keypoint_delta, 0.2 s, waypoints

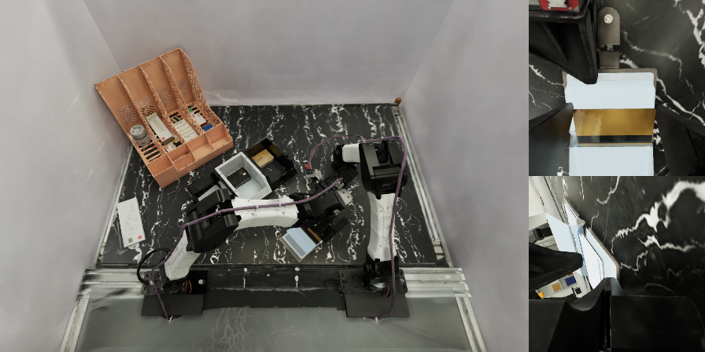R 172 949 410, -70 51 -50, 40 86 32, 0. L 167 920 363, 43 83 35, 63 0 -78, 84. Camera 962, -2 86 51, 100 2 0

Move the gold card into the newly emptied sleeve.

R500504501504504501504503502 L507505511483511491489511483
